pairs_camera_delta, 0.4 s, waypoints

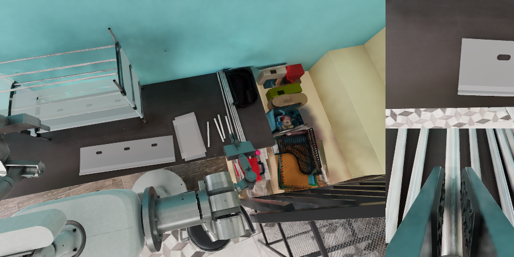R 252 47 1239, -17 -65 74, 98 -20 5, 10. L -801 11 987, 3 24 97, 98 -20 2, 94. Camera 1260, 0 -27 -96

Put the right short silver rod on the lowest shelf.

R: position x=-155 y=-18 z=-10 rotation rx=-1.8 ry=-15.6 rz=-5.1 grip=-10 | L: rotation rx=-0.1 ry=+0.0 rz=+0.0
